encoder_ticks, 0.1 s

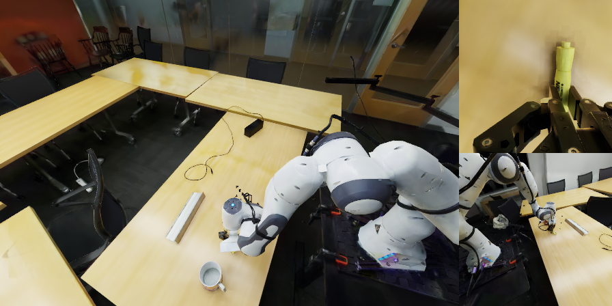R joints 13 57 -4 -105 9 162 71, 591 93 17, 1 0 -100, 94 35 1, 15. Camera 494 433 978, 21 -68 -70, -96 -28 -1
2202,2697,2007,849,2150,3890,2853,15

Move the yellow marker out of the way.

2204,2697,2003,852,2149,3879,2855,0
